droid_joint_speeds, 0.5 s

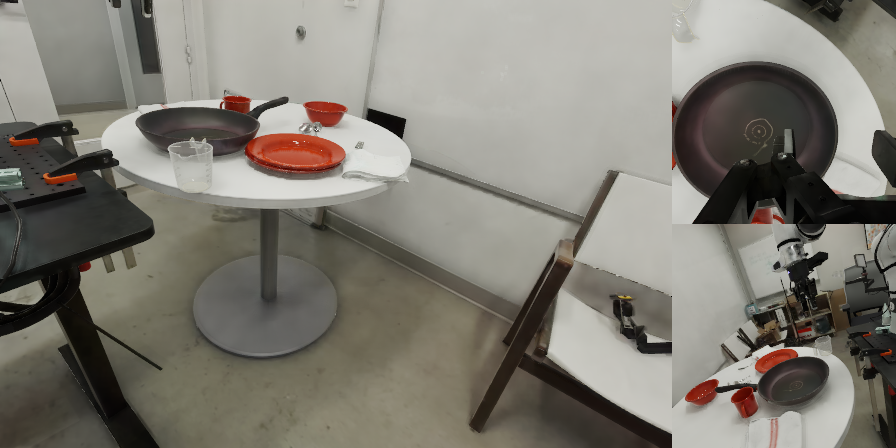R joints 12 -25 -6 -155 6 129 -28, 364 64 309, -5 13 -99, -51 85 13, 60. Camera 15 -763 336, 69 50 -52, 64 -76 11

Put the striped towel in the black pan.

[0.19, 0.28, 0.10, -0.02, 0.03, 0.46, -0.19, 0.32]
